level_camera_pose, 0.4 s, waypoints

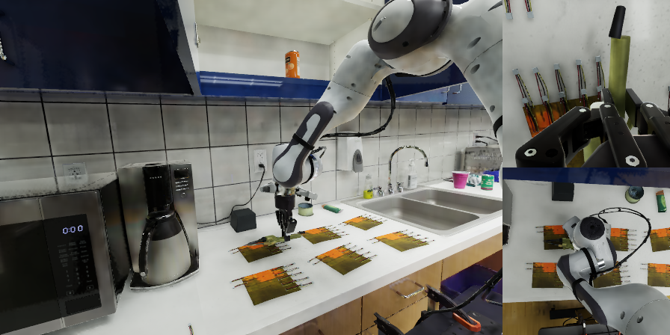R 111 364 720, -1 100 -1, 28 -1 -96, 18. Camera 424, -1 13 99, 100 5 0
R528591430499600499528499404018

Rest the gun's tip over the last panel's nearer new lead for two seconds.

R525594443500600500530500405000
